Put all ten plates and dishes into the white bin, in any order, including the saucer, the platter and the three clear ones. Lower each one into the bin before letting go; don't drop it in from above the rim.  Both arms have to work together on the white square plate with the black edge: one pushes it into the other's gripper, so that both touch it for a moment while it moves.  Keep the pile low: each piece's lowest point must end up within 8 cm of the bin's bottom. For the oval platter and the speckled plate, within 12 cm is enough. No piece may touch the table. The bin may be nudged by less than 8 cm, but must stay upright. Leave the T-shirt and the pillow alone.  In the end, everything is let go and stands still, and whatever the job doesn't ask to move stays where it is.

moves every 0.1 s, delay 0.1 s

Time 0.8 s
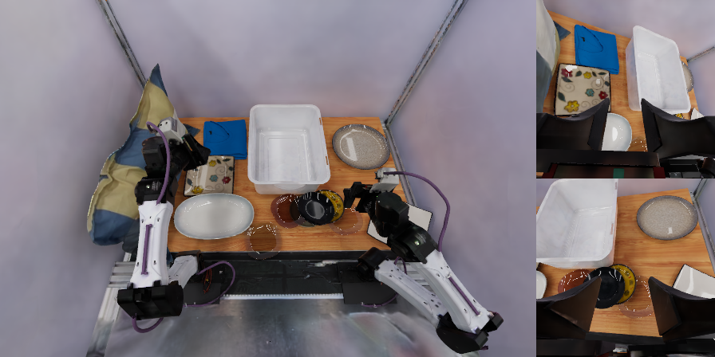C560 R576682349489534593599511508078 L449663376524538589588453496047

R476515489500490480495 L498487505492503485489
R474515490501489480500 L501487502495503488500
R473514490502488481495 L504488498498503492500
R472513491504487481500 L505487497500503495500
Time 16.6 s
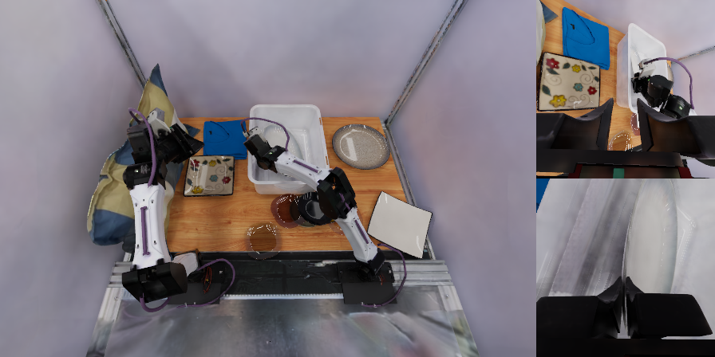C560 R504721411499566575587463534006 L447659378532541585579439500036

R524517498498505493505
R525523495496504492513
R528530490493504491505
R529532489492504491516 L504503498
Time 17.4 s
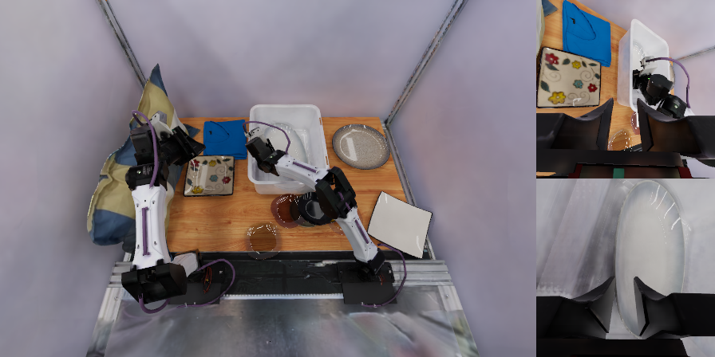C560 R505724414500559580588462528033 L449663377532544584579438503036

R523518486490503492500 L534517484501498498500
R517513480488501492500 L532515487501496497500
R511507477487500492500 L531516490501495497500
R509497476487500493500 L531516491501494497500
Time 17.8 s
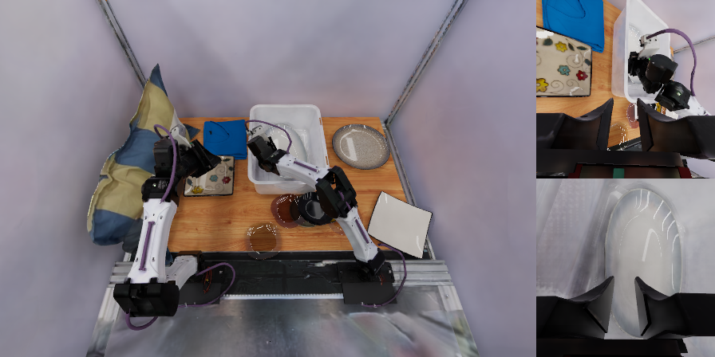C560 R507722416502557582589461525035 L461672370535547581578437503036

R509491475487501493500 L530516492501494497500
R519490472487502494500 L530515492502493496500
R527491467486502496500 L529514492502492496500
R537490464485502499500 L530514492502492496500
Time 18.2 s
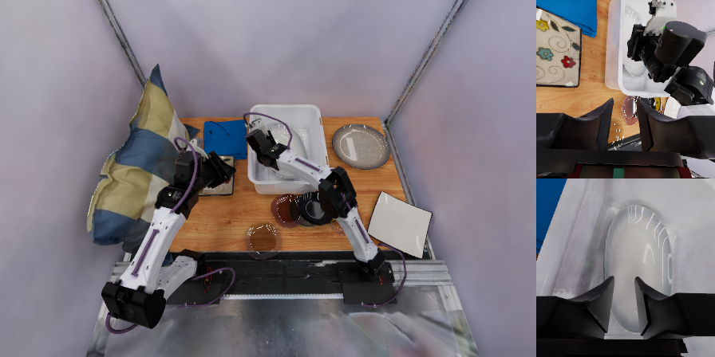C560 R506713417501555583590463523035 L473680365536549579577436505036

R545486463486503502500 L530513493502492495500
R549489463486503505500 L530513494502491495500
R552496465485503506500 L530513495502491495500
R551504467485502508500 L531514495502491495500
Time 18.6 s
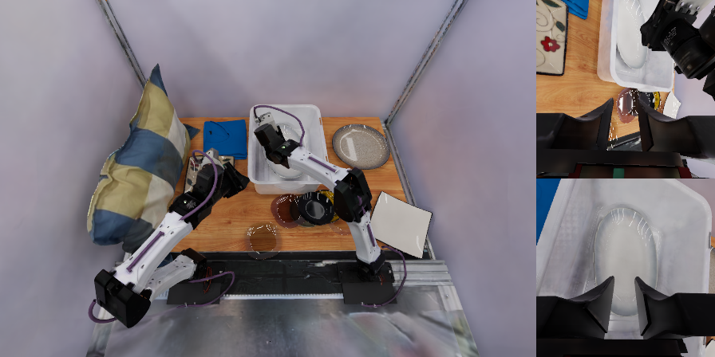C560 R517699413500554584593469519035 L486688359536550579576435507036

R548510467485501509500 L531515496502491495500
R545513466485500510500 L531518496501491494500
R544513467485500511500 L532517495501491494500
R543513467485500511500 L533516495501492493500
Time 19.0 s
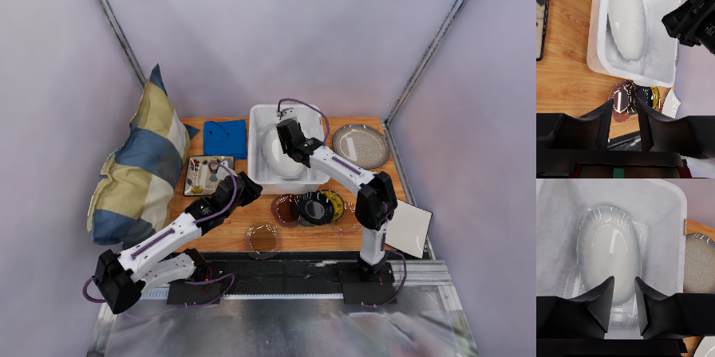C560 R529694410498554584596478516035 L495694356535551579574434509036

R543516467484499511500 L534516495502492494500
R543520466483498511500 L534516495502492493500
R542523465483498511500 L534517495501492493500
R541527464482498512500 L534517495501492493500
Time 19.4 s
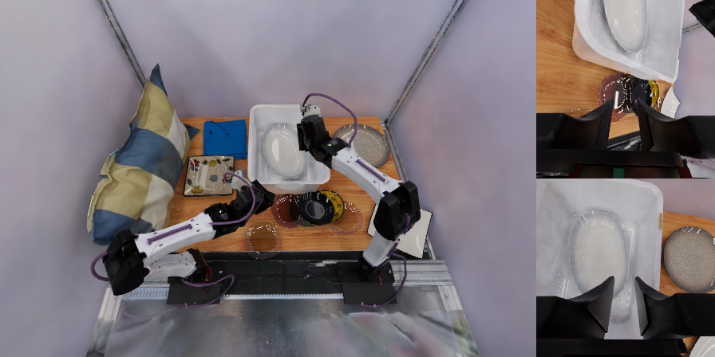C560 R544687408495553585599489513035 L507702352535551579573432512036

R539528463482497512500 L534517496501493493500
R538530463482496512500 L533517496500493493500
R537532463482496513500 L533515497500493492500
R536534463481496513500 L530512498500494492500
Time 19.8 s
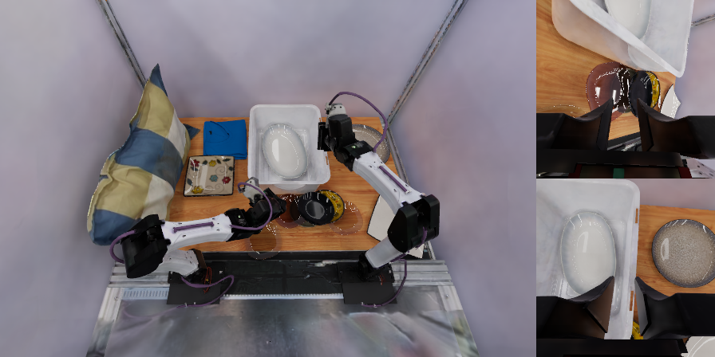C560 R559684406492552585600499509035 L517711349534553578571431516036

R534536463481495514500 L530508499501494492500
R530538462481494514500 L526501502501494491500
R524541462481494513500 L523496503502495492500
R514540463481493512500 L519492505502495492500
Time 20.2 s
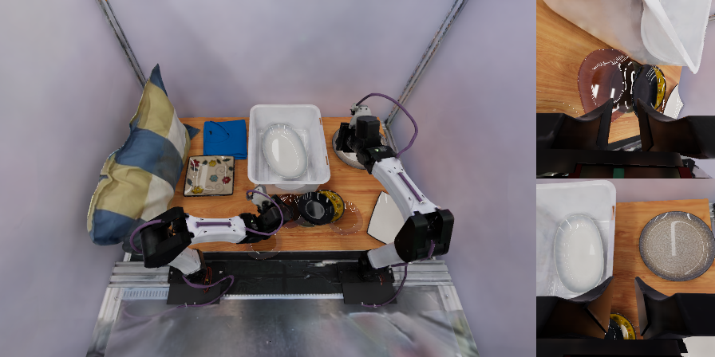C560 R575684403491552585599509505035 L523719347533555577568430521036

R507539465482492512500 L515489505503496493500
R503539467482492512500 L513490504503497495500
R502540467482493511500 L511490503503497496500
R499539468482493510500 L510490503502498497500
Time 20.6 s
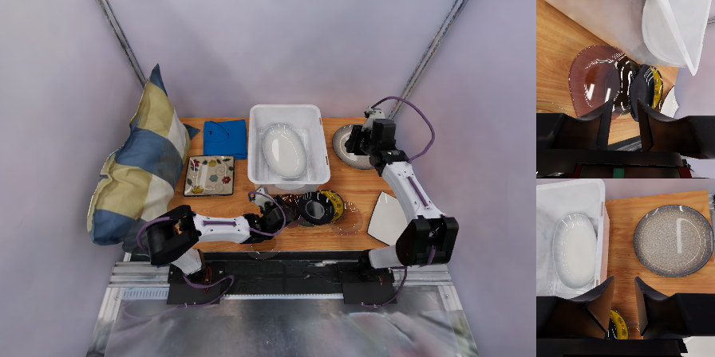C560 R584685401487553584599516505035 L526720348533554578565427523036

R496538468482493510500 L510490503502498497500
R493537469483493510500 L509490503503498497500
R493537469483494510500 L508492502502498498500
R493538469483494510500 L507492502502498498500
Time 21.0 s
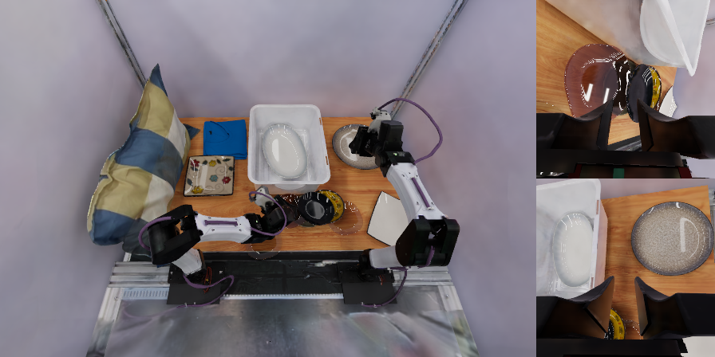C560 R587685400485553583598518506035 L527719348533554578564427523036

R494537469483494510500 L507492502503498498500
R493536470483495509500 L507491502503499498500
R490535471483494509500 L507492502503499499500
R486534472483494508500 L506492502502499499500
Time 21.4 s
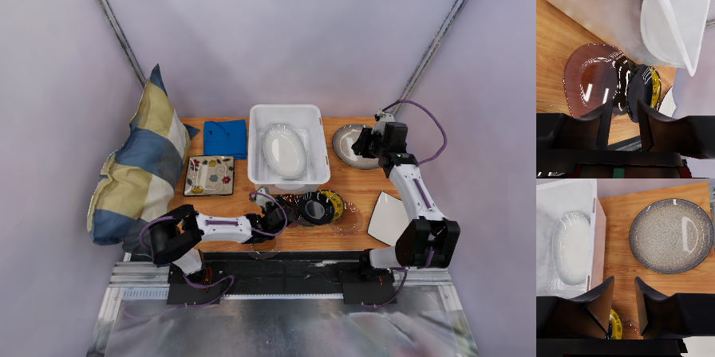C560 R589686399485553583598520505035 L527719348533553578564426523036

R486535472483494508500 L504493502
R486535472483495508500 L501497501
R486535472483495508500 L498501500
R487533473484495508500 L498503499
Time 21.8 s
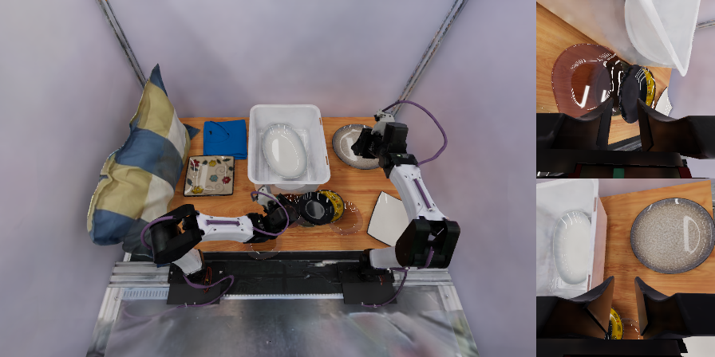C560 R588687399483554582598521507035 L529717349533551579562425522036

R490527476485496507500 L498503499
R492520480488498505500 L498503499
R495514485490499503500 L498503499
R496511488492500502500 L498503499
